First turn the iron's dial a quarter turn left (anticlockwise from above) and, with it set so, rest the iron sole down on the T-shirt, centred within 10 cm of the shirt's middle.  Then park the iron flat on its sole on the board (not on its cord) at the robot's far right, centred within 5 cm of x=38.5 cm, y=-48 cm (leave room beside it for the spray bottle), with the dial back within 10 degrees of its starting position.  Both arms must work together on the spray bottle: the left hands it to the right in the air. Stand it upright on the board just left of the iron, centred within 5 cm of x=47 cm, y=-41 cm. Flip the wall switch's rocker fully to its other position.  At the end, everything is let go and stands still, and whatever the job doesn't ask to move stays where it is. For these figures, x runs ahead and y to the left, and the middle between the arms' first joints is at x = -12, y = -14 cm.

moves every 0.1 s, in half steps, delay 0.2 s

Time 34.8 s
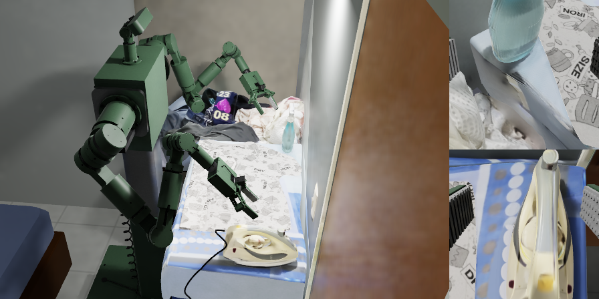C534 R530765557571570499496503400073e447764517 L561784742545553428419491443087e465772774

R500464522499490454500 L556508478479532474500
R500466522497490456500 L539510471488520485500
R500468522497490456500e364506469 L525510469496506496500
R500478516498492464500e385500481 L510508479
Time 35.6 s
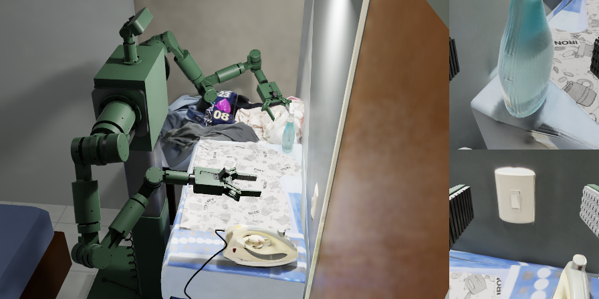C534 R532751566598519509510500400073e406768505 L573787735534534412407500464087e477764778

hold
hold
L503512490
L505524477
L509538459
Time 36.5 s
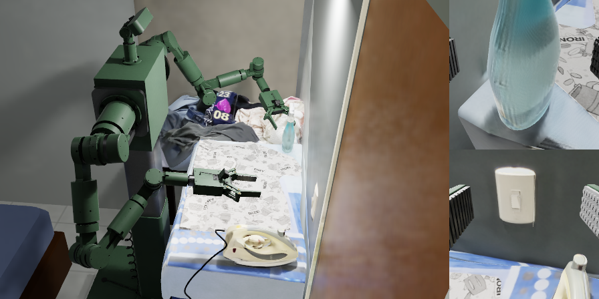C534 R532751566598519509510500400073e405768505 L576796724534535413407499464087e478766772

L512512464
L506506483500500498462
L502502496500500498462
L500502500500500500471
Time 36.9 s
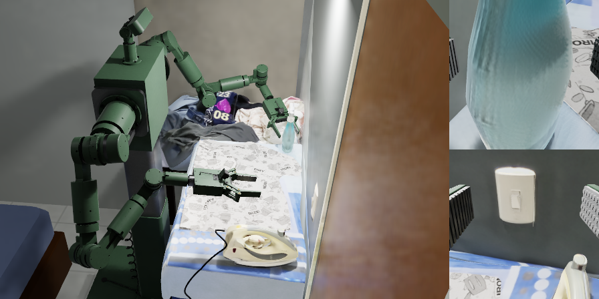C534 R532751566598519509510500400073e405768505 L579799716534534412407500464078e479766768

L500500500500502500487
L500500500500500500487
L500500500500500500487
hold
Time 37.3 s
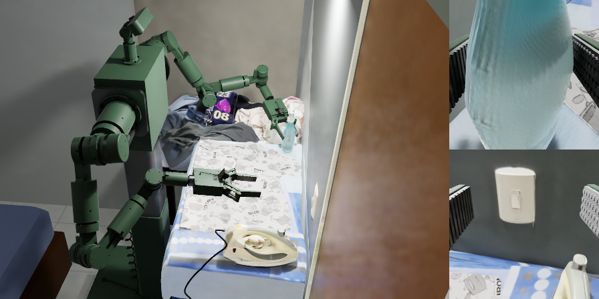C534 R532751566598519509510500400073e405768505 L579799716534534412407500464062e479766768

hold
hold
hold
R499498508500494500500 L489482495
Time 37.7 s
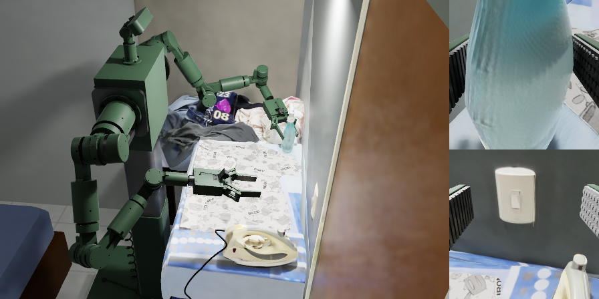C534 R532751566598519509510500400073e404767503 L579800716534534412407500464062e478767767

R498498516500486500500 L479462490
R497498527500478500500 L467450474
R496496533498474502500 L457444459
R496496535498472502500 L452462433500502500490
R496492537500468500500 L452482411
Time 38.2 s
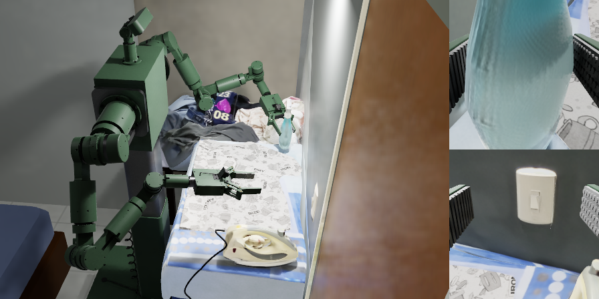C534 R531750572595520525525501403073e403761496 L572789711534534412407500464062e473771763

R496494537500468500500 L453492401500504500490
R496496535500470500500 L452496399
R496496537500468500496 L452498399498504500490
R496494537498468500500 L452498399
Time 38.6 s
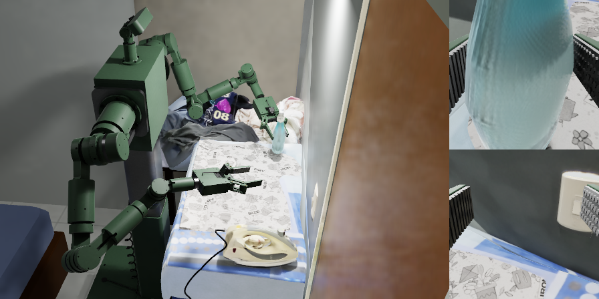C534 R530749581586519547548502412073e405749486 L562787691532535412406500466062e465776751

R496494535498470500500 L454498399500504500490
R496494537500468500500 L452498397500506500490
R498494536500468498500 L452496399
R500492534500470498500 L452496399498504500490
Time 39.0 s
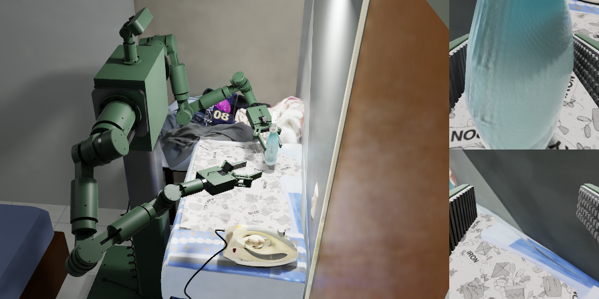C534 R528748591571520568569503427069e413735479 L552787669529535411405501469062e456778737

R498492536500468500500 L452498397
R500490534498468500500 L452498399498504502490
R502490534498470498500 L452496399
R498492536500468498500 L452496399500504500490
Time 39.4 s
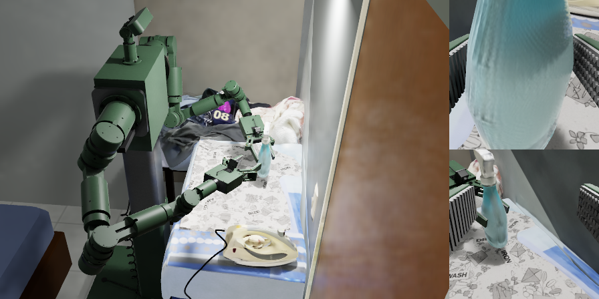C534 R526747599552519583584504447069e425723476 L542787648527534410404500472062e447778725

R496494537500470500500 L453498401e473504493
R498496534500472498500 L455498404498504502490e481508508
R497496528500478498500 L462504430
R500498520500486500500 L476500450
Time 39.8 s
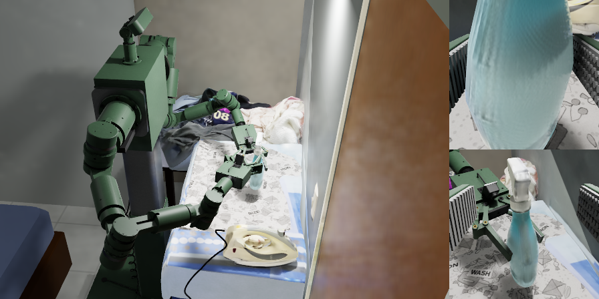C534 R525746607531519593595503467069e437719479 L533786627525534409404500474062e441777719

R501498510500494500500 L487500475e504506514
L495500494e511510523
hold
hold
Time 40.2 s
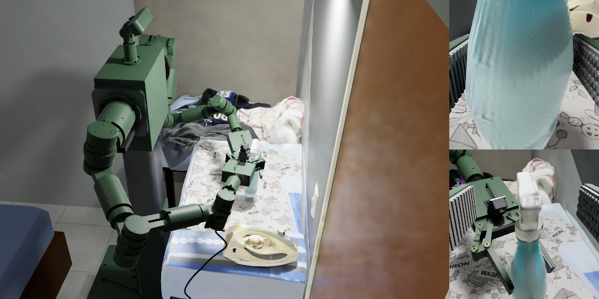C534 R525746609526519595596503473069e443721482 L530786621524534409403499474062e440778720

hold
R504508516500498500495
R509518529500498500495
R513530545500498500491
R517536558500498500491e537548538
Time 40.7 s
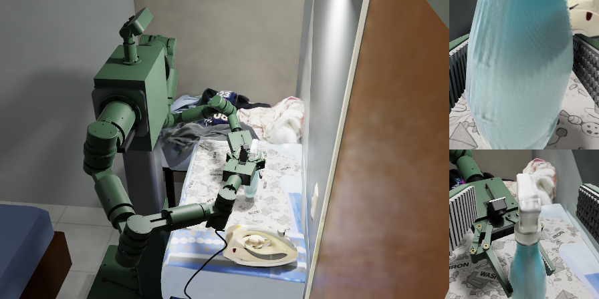C534 R526747613525519595596503474064e446723484 L530786620524534409403499474062e440778720

R515530559500498500491e533550539
R512524553500498500491
R509518543500500500491
R508514535500500500491
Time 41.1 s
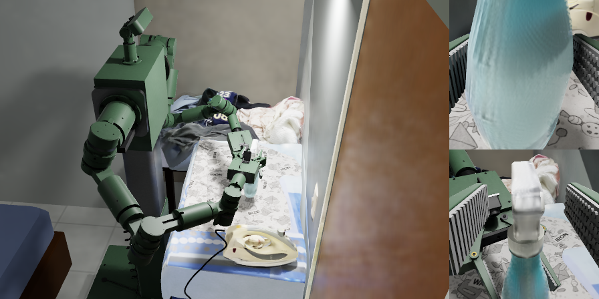C534 R530753624524519595597503475052e452730490 L530786620524534409403499474062e440778720

R502508518500500500491e508520515
R501502506500500500491e499516506
R500500500500500500491
R500500500500500500491
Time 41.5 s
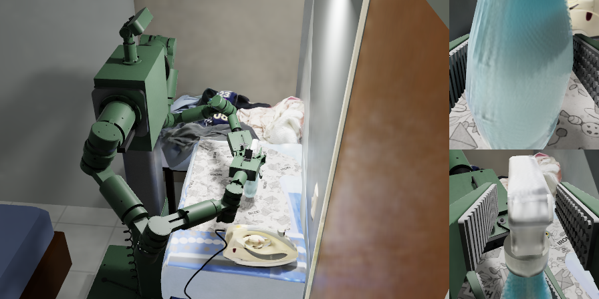C534 R531755628525519595597503474036e455733493 L530786620524534409403499474062e440778720

R500502500500500500491
R500500500500500500491
R500500500500500500491
R500500500500500500491
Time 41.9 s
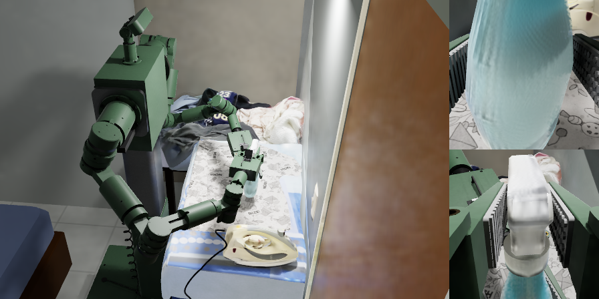C534 R531756628524519595597503475023e454733494 L530786620524534409403499474062e440778720

R500500500500500500491
R500500500500500500495
R500500500500500500495
R500500500500500500495
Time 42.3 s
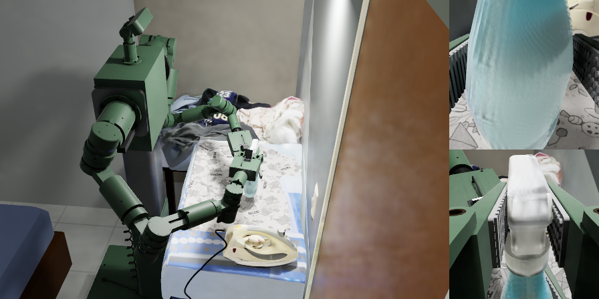C534 R531756628524519595597502475022e454733494 L530786620524534409403500474062e440778720

R500500500500500500505
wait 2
L500500500500502500524
L500500500500502500524
L500500500500500498520
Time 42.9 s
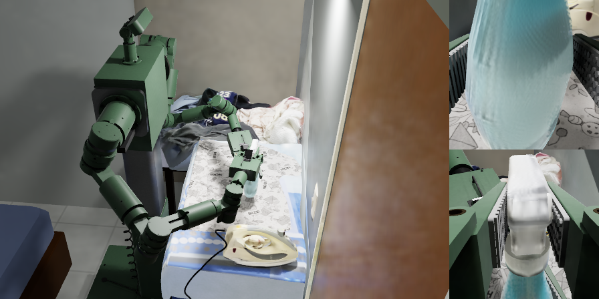C534 R531755629524519595597503475021e454733494 L530786620523534409403499475065e440778720

R500500500500500500505 L500500500502500500506
hold
hold
hold
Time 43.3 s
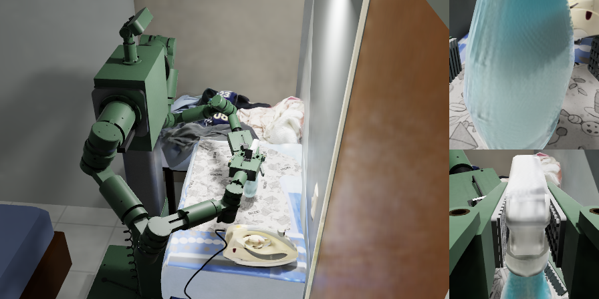C534 R531755628524519595597503475020e454733493 L530786620523535409403499475084e441778721

R506500481500504500500 L496498515
R510500463500508500500 L491496529
R520502441500522500500 L487494548e493518547
R528502424500534500500 L485490562e492520557
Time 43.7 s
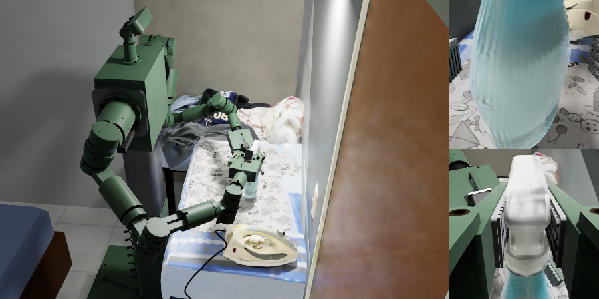C534 R532756625527519594596503472020e450733491 L529785623523535409403500475084e440779723

R528502426500544500500 L482490570
R529504434500550500500e425532478 L482490572
R523504439502552502500 L484490568
R525502441502554500500 L483490566
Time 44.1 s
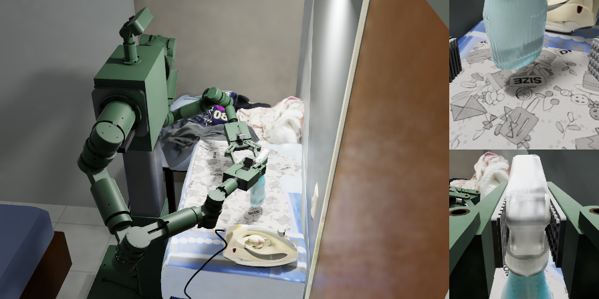C534 R539756609556520580582502442020e438737486 L525783638523535409403500475084e438782732

R522504443502552500500 L488492552
R522504445502550502500 L492494535
R524504445500550502500e503566548 L496498517
R524502447500552500500e514580569 L498500504
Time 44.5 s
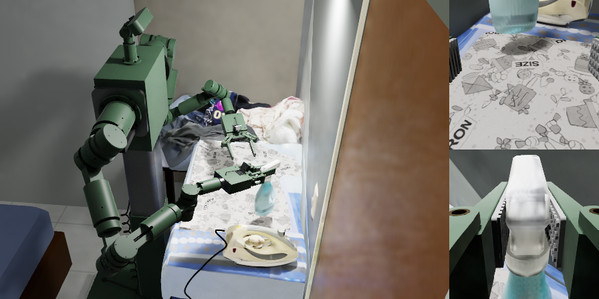C534 R546757595584519550551503414020e431747489 L523781649523535409403500475084e436784738

R522504447504552500500
R522500449502550500500
R526506445500550500500
R530510444502550500500
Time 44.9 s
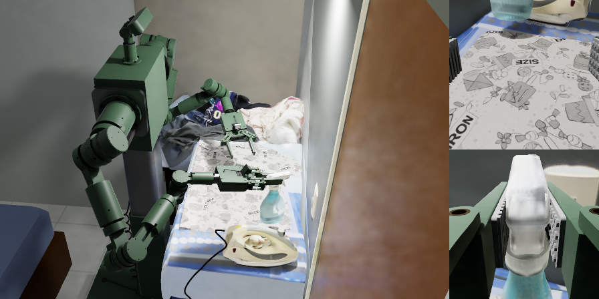C534 R552758581597519512512503401020e436760503 L522781649523535409403500475084e436784739

R528524448502538500500
R525532455502524500500
R516536468500514500500
R508534485500506500500
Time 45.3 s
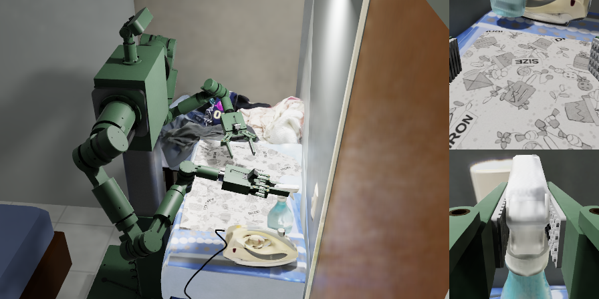C534 R558763569597519484483503402020e442766517 L522781649523535409403500475084e436784739

R501520494
R500506498
hold
hold
